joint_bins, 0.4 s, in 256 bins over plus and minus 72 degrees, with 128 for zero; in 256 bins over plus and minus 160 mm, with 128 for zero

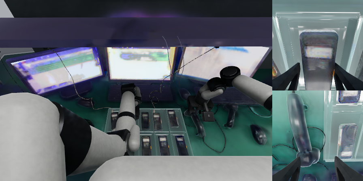R joints -27 46 -31 -89 -69 -69 -57, 466 -243 124, 0 0 -100, 1 100 0, 52. L joints -3 -21 4 -76 -12 85 8, 487 92 20, -1 1 -100, 0 -100 -1, 51. Torso joints 709. Base. Camera 63 61 695, 70 0 -72, 0 -100 0

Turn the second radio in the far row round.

128 128 128 128 128 128 128 148 120 148 105 124 168 136 139 147 128 128 128 128
